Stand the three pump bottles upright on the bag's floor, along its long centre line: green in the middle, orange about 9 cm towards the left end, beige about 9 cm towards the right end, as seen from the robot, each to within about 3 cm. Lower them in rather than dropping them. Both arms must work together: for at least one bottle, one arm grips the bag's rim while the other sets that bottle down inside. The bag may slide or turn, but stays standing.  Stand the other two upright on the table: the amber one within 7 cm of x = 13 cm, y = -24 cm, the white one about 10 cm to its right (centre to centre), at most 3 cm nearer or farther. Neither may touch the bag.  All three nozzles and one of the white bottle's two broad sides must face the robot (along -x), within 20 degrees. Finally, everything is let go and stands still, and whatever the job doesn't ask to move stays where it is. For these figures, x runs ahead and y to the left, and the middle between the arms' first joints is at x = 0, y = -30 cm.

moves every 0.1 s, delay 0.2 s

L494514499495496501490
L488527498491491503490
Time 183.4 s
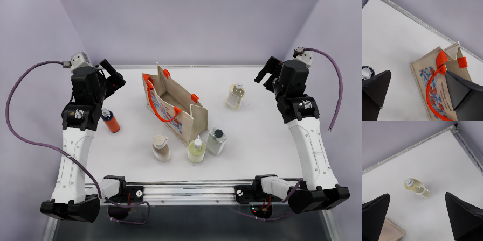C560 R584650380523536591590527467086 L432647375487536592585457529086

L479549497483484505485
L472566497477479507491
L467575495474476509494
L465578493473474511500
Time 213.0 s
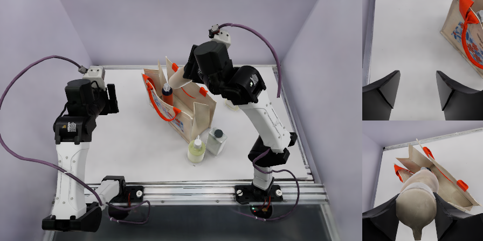C560 R508627371478538590593537507047 L430656359499552586600501501057

R502502498
R501505498
R502502497
R502499496
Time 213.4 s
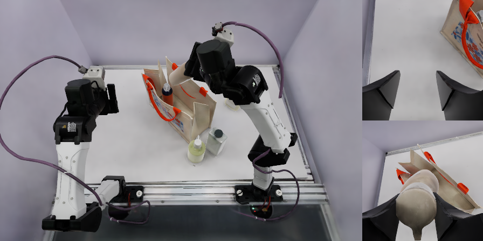C560 R508625372479536591592539506047 L430656359499552586600501501057

R502499496
R502499496
R502499497
R501499497
R500500498
R499501499
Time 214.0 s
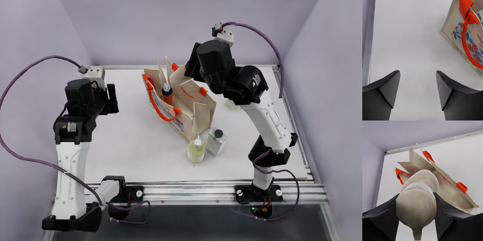C560 R509625371478536591592539506047 L430656359499552586600501501057

R498502500
R498501500
hold
hold
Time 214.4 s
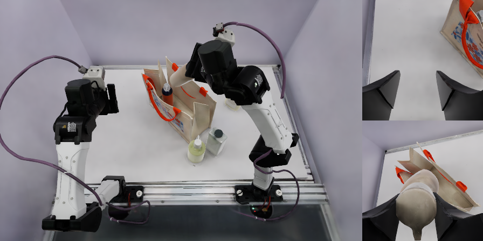C560 R509625371478537590592539507047 L430656359499552586600501501057

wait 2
R499500502
R499501502
R498502502
R498502502
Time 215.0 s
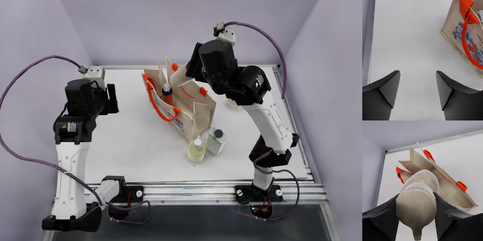C560 R510625370478537590592539507047 L430656359499552586600501501057

R497504501
R496506501
R495508501500499499490
R498505500
R499506500502498501490
R499509499501497502490
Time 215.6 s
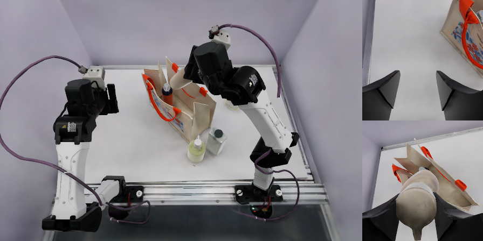C560 R508631372479541589594534506047 L430656359499552586600501501057

R496525503497498498490
R492538507493498495490
R489550514490499492490
R487563517486500488490
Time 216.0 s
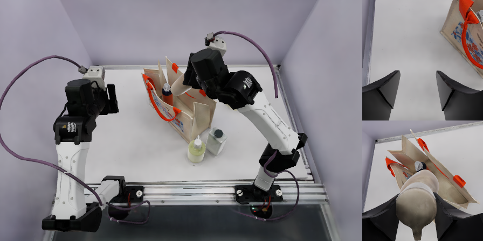C560 R507637371479544587595532507047 L430656359499552586600501501057

R485571520483500485490
R483579521480500482490
R487582517479499481490
R493577513480500482490
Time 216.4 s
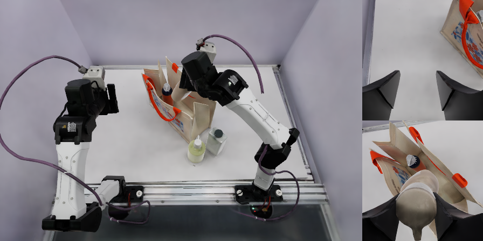C560 R503654378484556581598522504047 L430656359499552586600501501057

R500570507482500484490
R503564505484500486490
R505558501487500488490
R508556498489500489490
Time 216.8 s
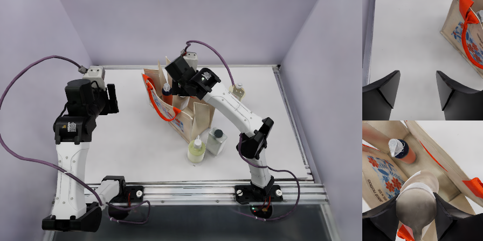C560 R499675384492570571600509502047 L430656359499552586600501501057

R510552494491500490490
R511545492492500492490
R513530490495500494490
R515516488497500497490
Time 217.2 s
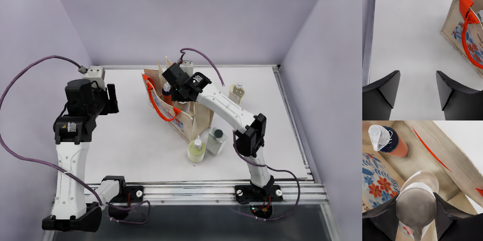C560 R500690384498577564600502501047 L430656359499552586600501501057

R518507486
R522499483
R524495482
R524496482
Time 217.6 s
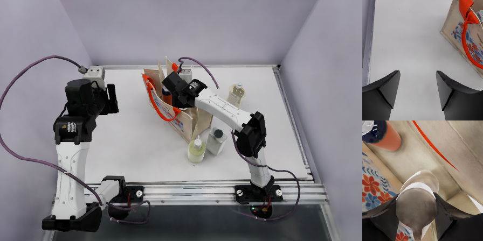C560 R501698382499578562600500501047 L430656359499552586600501501057

R524500482
R524506482498501497490
R521510484498501496490
R519513486497500496490
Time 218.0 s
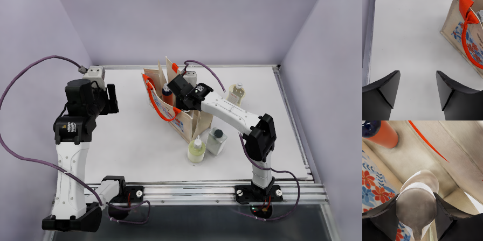C560 R505697379497577564600502501047 L430656359499552586600501501057

R516513489498500496490
R514513490498500496490
R513507491498501497490
R513502491498501497490
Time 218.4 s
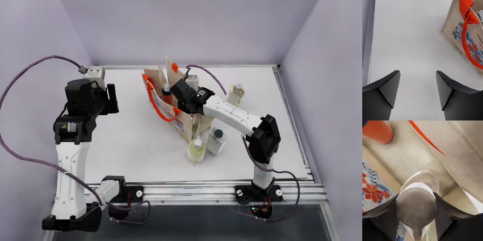C560 R506702378498577564600502501047 L430656359499552586600501501057

R514502491498501496490
R514503490497500496490
R515503489497500495490
R514503490497500495490
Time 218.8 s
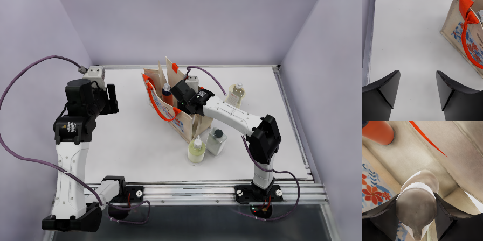C560 R506702378497576564600503501047 L430656359499552586600501501057

R512503491497500496490
R509503494498500496490
R506502496498500497490
R504502498
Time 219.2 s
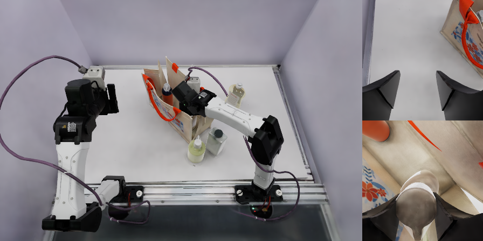C560 R509702376498577563600501501047 L430656359499552586600501501057

R503502499
R503502499
R502502499
R502502499
R502502499
R502502499
R502502499
R502502499
R502502500
hold
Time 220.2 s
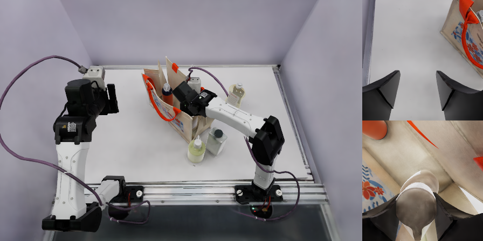C560 R509702376499578563600500501047 L430656359499552586600501501057

hold
hold
hold
R499501501
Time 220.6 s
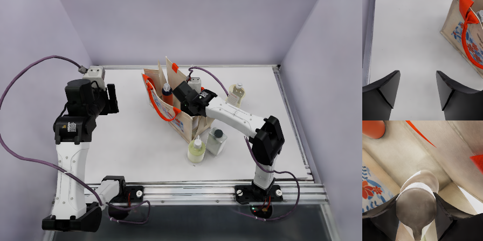C560 R510702375500578562600500501047 L430656359499552586600501501057

R499501501500500500520 L509503497499508505500
R499501501500500500520 L517505493499516510500
R499501501500500500520 L531509488498528518500
R497503501 L540514483497537523500
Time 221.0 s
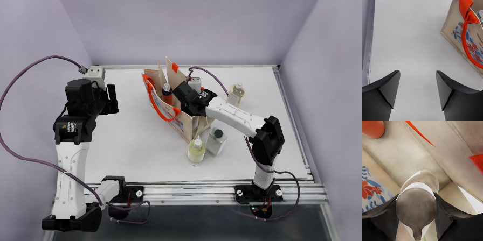C560 R510702375500578562600499501063 L432656359501551586600503497057

R495490497 L547518480497543527505
R493476494 L548521479496546530505
R489457492501500502500 L548523478497548531505
R488449490501501502500 L547523478497548532500
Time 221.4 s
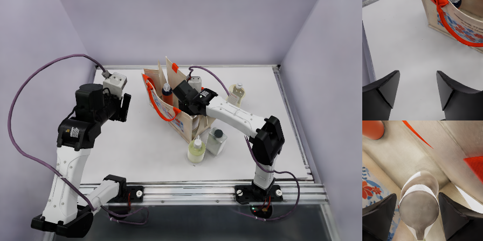C560 R510698376500578563600499501066 L445658353522554581588524460062

R486451486501500501500 L546524479498548532500
R484455483500500500500 L546525479498548532500
R486468484499501499500 L546524479499548532500
R489475486498501498500 L545521479500548532500
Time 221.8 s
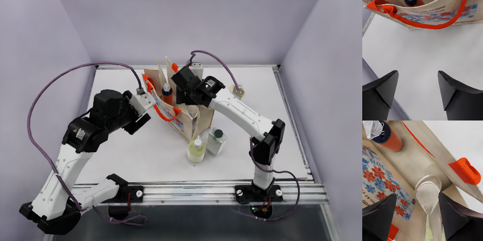C560 R506674376494572570600507502066 L461663346542563565550544425063

R511487498495496495505 L545516478502549530500
R531493509492491493505 L543514478503549530500
R550503519489485492511 L542514478504549529500
R558502527488481494508 L543516478504549529500
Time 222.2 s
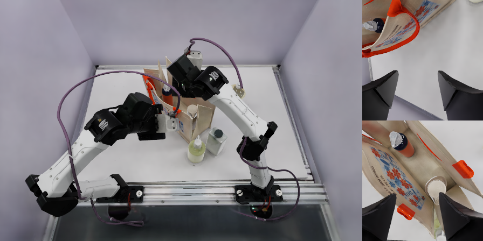C560 R505663375492570571600508504070 L476670340547577543495551414063

R555501525489477498512 L543520479504550530500
R548500520491473500507 L542521480504550530500
R543506517492470501505 L543523483503550530500
R539511519493468502500 L543526485503550530500
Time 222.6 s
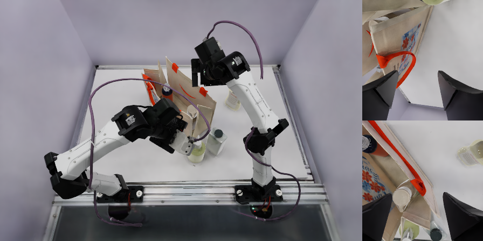C560 R529663387491577563599502511084 L492676334540588524442545432063

R540522523493464500500 L541533492502547528500
R542528527495460498500 L539540498500544527500
R544541529495457496500 L529539503499536523500
R541555530494454494500 L524534505498530520500
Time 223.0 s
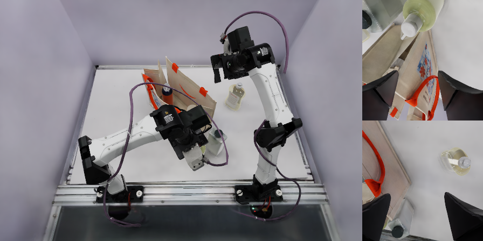C560 R550665393481582554595500533084 L508685332524596512410527467063

R535565527492455495500 L511520501498521513500
R530567524492456497500 L502508498499513508500
R519560515492462501500 L494501495499508505500
R511551510493467504500 L492499495498505504500
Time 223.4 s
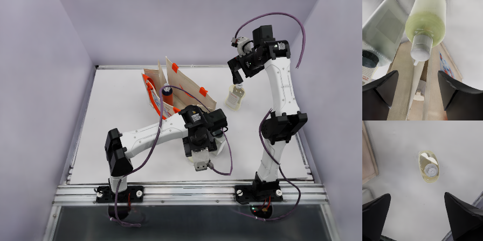C560 R568678402473587542578494562084 L516694335514599508402515488063

R498533504495476506500 L492499494498503504500
R490520501497483507500 L492499494498502504500
R484510499498489508500 L492499495498501504500
R483505499499493508500 L495498496
